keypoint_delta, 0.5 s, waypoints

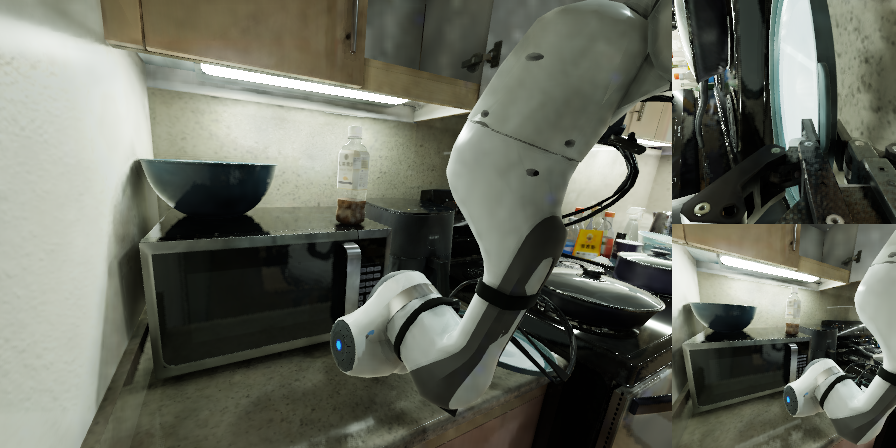R 291 366 519, 79 33 51, -28 94 -18, 15. Camera 413, 1 21 98, 100 -5 0

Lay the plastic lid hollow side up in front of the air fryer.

R504503499490539491495509494
